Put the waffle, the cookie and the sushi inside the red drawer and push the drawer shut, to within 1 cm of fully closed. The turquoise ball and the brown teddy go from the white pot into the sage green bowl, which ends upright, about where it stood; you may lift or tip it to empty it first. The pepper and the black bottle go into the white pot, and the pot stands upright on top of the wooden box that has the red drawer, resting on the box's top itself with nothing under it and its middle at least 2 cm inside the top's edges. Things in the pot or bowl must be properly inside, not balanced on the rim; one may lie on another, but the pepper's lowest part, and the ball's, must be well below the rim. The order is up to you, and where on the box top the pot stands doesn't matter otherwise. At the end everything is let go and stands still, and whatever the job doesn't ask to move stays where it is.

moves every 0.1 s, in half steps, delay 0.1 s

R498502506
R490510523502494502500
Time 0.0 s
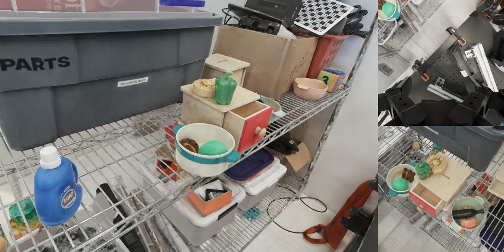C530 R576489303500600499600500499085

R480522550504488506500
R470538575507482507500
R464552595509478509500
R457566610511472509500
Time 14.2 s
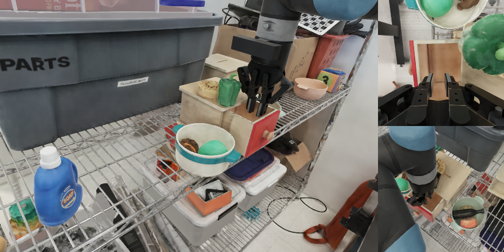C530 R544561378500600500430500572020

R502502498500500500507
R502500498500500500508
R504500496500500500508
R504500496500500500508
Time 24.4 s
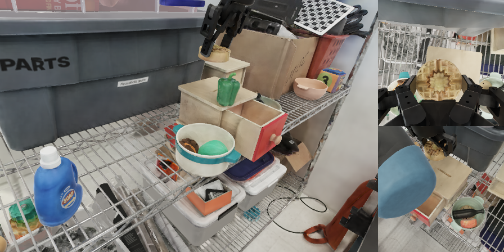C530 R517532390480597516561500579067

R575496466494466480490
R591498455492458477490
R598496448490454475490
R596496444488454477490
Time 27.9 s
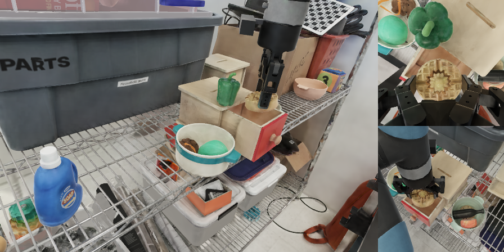C530 R545553376500600501516499599067

R498538496
R498540496
R500538496
R500536496
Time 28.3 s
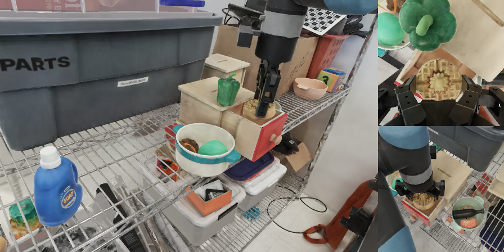C530 R545559376500600501516499599067

R500534496
R498530498
R498520498
R498512498
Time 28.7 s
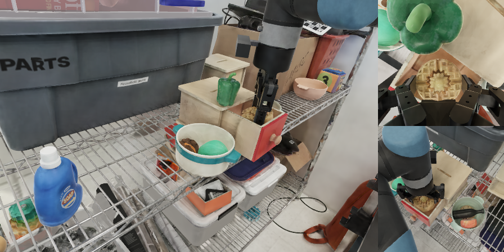C530 R545563376500600501516499599067

R498506498498498498514
R498506498498498498508
R498506498498498500508
R500504498
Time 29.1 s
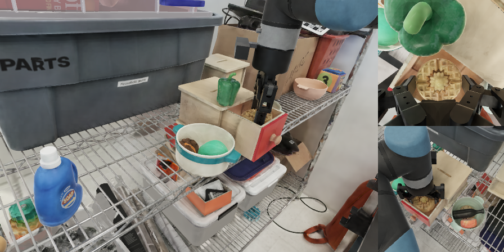C530 R544564375500600500516500599075

hold
hold
hold
hold
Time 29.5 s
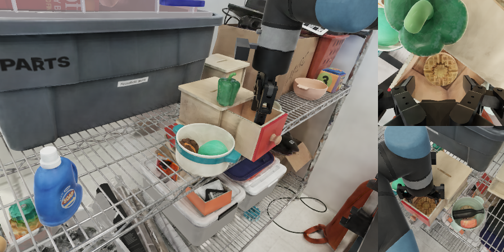C530 R544564375500600500515500599075

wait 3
R500490500
R500482500
R500458502500502500487
R498438504502502500487
R498448504502500500488
R498472504
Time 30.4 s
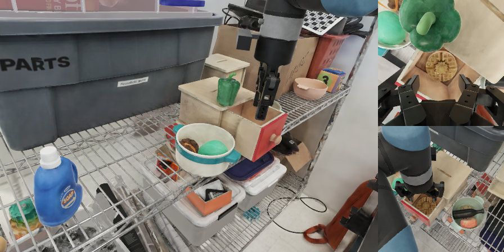C530 R545557375500600499516501599062

R498492502
R498492502
R498492502
R498494502
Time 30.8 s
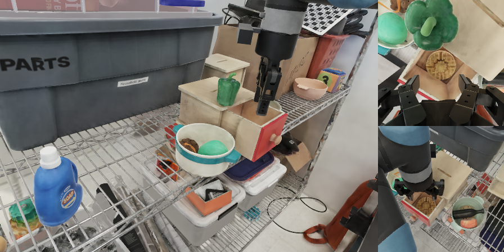C530 R545557375500600499515501599062

R500496502
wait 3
R490488503500494504500
R466460507499478512500
R437422511498458522500
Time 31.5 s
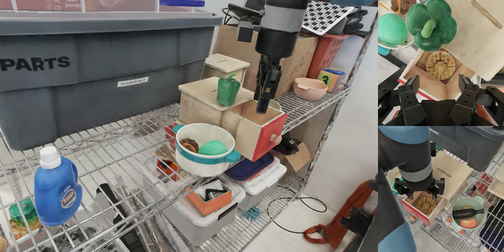C530 R543555375499600500513500599062

R419394513498444530500
R420392508498446530500
R444418505500460524500
R472460502501482512500
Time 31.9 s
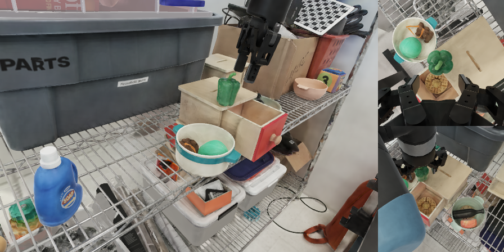C530 R531538377483598496483501598062

R492488501500494504500
hold
hold
hold
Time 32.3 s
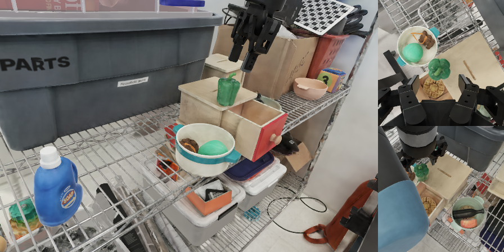C530 R529534378480598495477500597062

hold
R494514498
R490524497
R488530497
R490530497
R492524497
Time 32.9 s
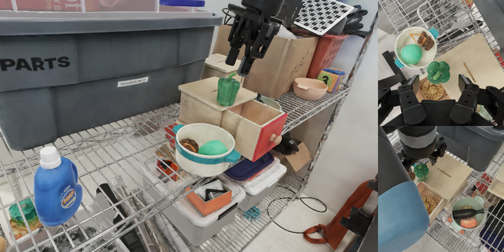C530 R527537378480598495477500597062

R496526494
R498526494
R500530496
R500526496
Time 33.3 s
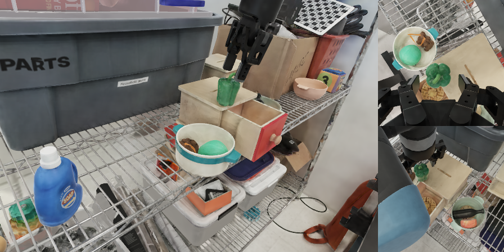C530 R526540378480598496477500597062

R500526496
R500524496
R500524496
R502518496
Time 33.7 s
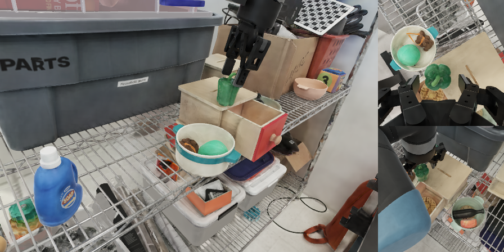C530 R526543378480598496477500597062

R502516496
R500516496
R500516496
R502514496
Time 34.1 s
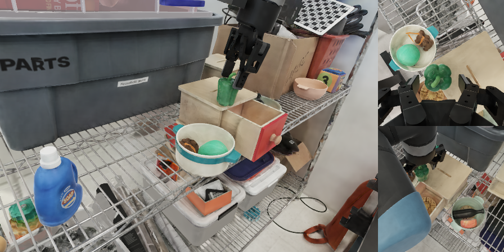C530 R526544378480598496477500597062

R502512496500500498460
R502512496500500498460
R502510498500500500460
R502510498498502500460
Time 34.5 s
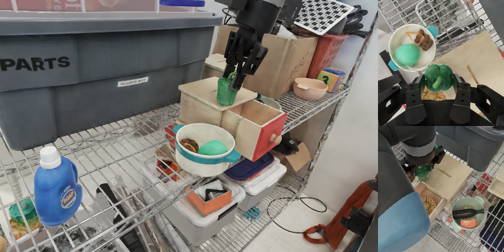C530 R526545378480598496477499597042

R502506496498500500460
R502506496498500500460
R502506496498500498460
R502506496
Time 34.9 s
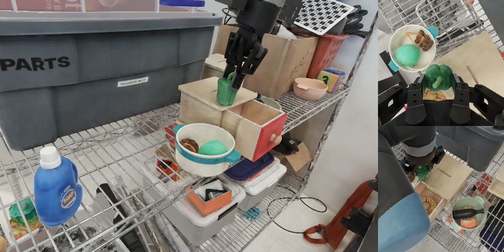C530 R526544377479598496477499597040

R504506498
R502506498
R502506498
R502492498
R502478498
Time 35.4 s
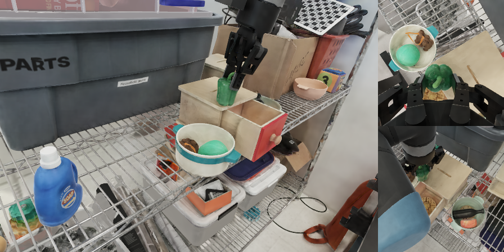C530 R526544377480598496478500597040

R502480498
R502490500
hold
hold
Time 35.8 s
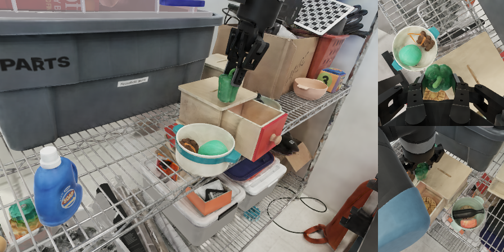C530 R526542377480598495478500597040

R489498509
R466502525
R456504532
R472508520
R491506507
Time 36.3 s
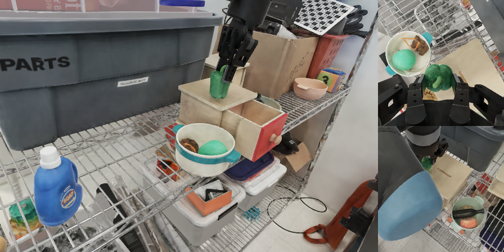C530 R521542381480598496478500597040

R498506500
R498504500
R500504498
R500504498
R500504500
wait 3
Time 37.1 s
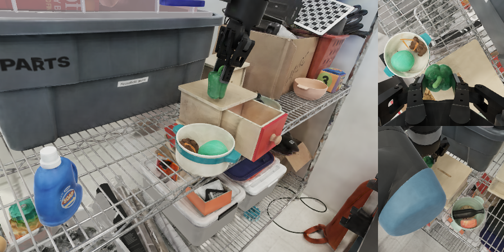C530 R521543381480598495478500597040

hold
R500510500
R500520500
R500518500
R500510498
R500504498500500500518
R500504498500500500518
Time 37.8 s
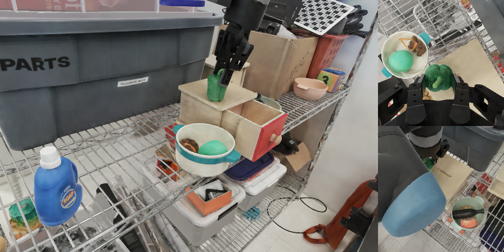C530 R520544382480598496478500597040

R500504498500500500518
R502506496498500500513
R500504498
hold
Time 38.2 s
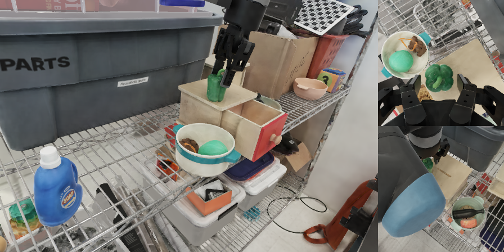C530 R520545381480598495478500597058

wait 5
R500490500
R500480500
R500456500
R500436502
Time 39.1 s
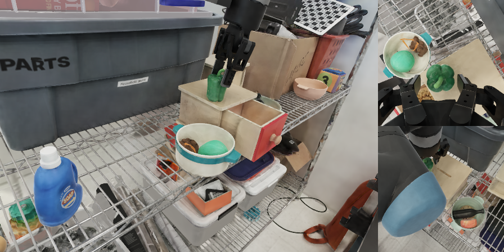C530 R520544381480598494478501597058

R516422503500514500468
R534420503500530498468
R530444504500526498469
R516470501502512498485
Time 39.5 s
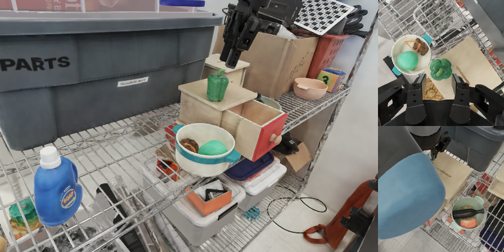C530 R524533381481598496488502599033

R502492500
R502494500
R500494500
R500494500
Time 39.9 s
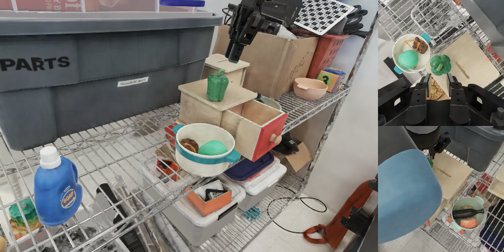C530 R525531381481598497490502600025

R500494500
hold
hold
R500500502500502500500
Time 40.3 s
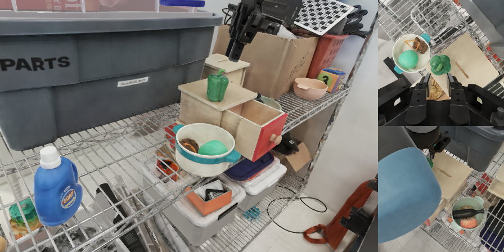C530 R525530381481598497490501600025

R505504508498508500500
R509510515498518498500
R516516523496526496500
R521524530494534495500
R525530538494542495500
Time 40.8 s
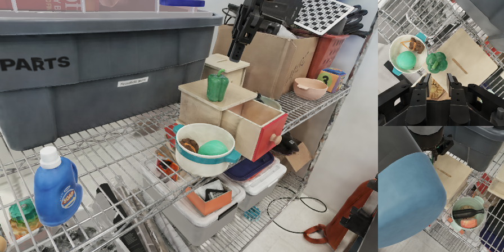C530 R526531384482598498502503600025

R530536544492550495500
R534538547491556493500
R538542551491560493500
R542546553493564491500
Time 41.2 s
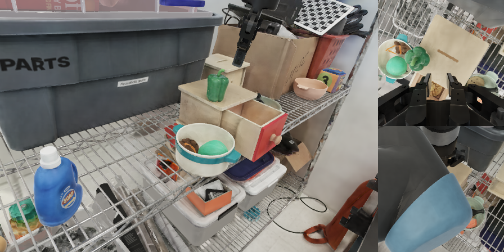C530 R531536391485599498532507594025

R545548555493566491500
R547548556493568491500
R549550554493568493500
R550552552493568493500
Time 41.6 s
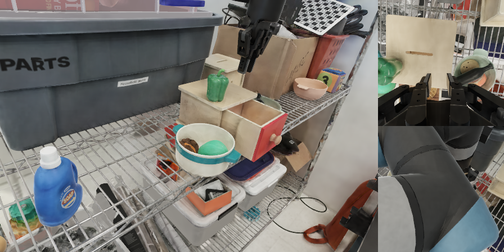C530 R539544400490600500568507573025

R550552550493568493500
R550550548495566492500
R548550544495564492500
R545546540497560492500
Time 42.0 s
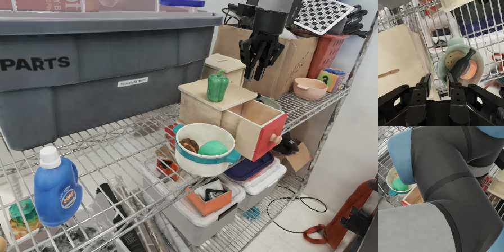C530 R548551409495600500592505539025

R543544537498554494500
R541540533498548494500
R534536527498542496500
R528530524498534496500
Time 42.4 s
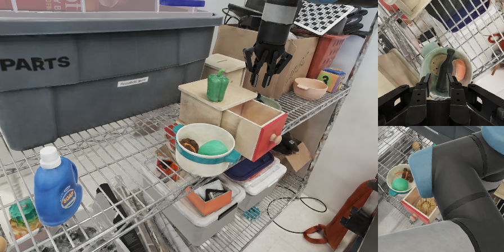C530 R555557415498600500600502507025

R523526516500526498500
R515520511500516498500
R508514503500508498500
R504512500
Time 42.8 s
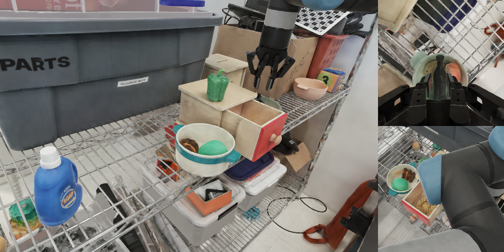C530 R558560417500600501600500492025

R504510500
R502510500
R502510500
R500508500
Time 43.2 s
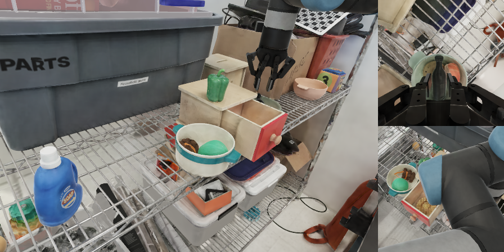C530 R558561417500600500600500491025

hold
hold
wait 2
R501510508
R501518514
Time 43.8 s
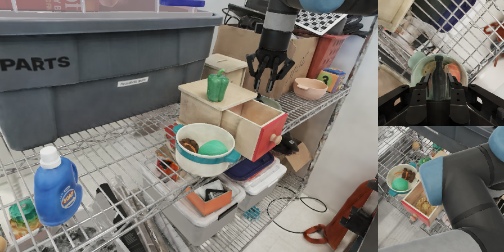C530 R558562418500600500600500491025

R502526520
R502526520
R501518514
R500520506
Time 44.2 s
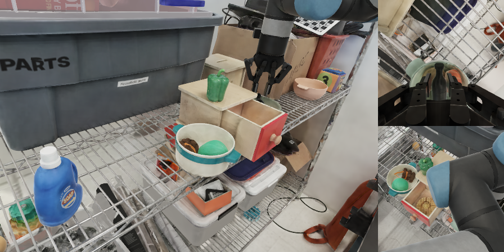C530 R558566420500600500600500491025

R502524502
R502530500
R502524500
R500516498
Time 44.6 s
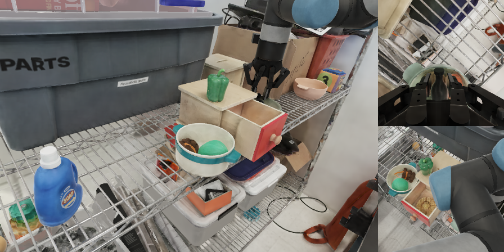C530 R558570421500600500600500491025

R500510498
R500506498
R500504498500500500475
R500504498500500500475
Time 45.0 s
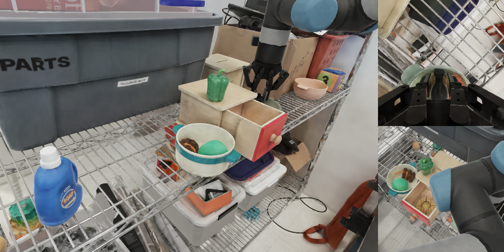C530 R558571421500600500600500491025

R500502498500500500476
R500502498498500500484
R500502498498500500484
R500502498500500500484
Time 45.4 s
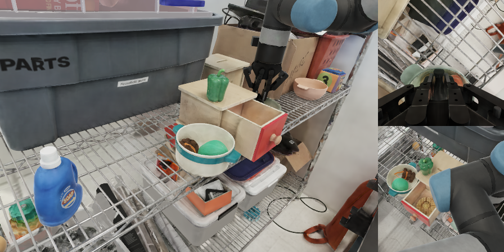C530 R558571421500600500600500491016

hold
hold
hold
hold
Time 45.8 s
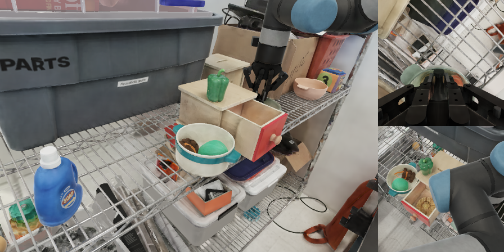C530 R558571421500600500600500491016

R500490500
R500478500
R500450504
R501426508
R501400510496516502490
R501388508493532507490
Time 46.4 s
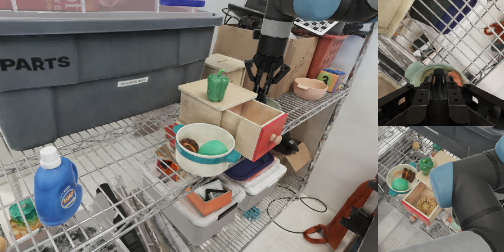C530 R558564421500600499600499491016

R498378506489544509490
R498376506491544509490
R498414506494528504490
R500454504498512502490
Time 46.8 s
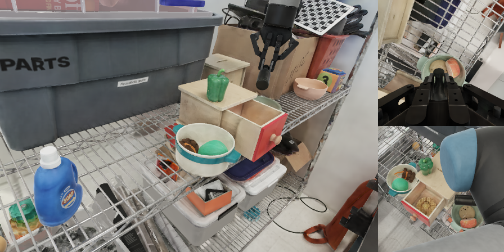C530 R558546422495600492594502467016

R500484504
R500488502
R500488504
R500490502
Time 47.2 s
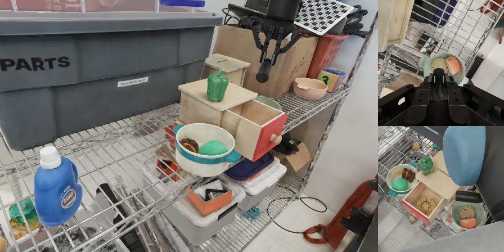C530 R558544422495599491594502465016

R500490502
R500492502
R500494502
hold
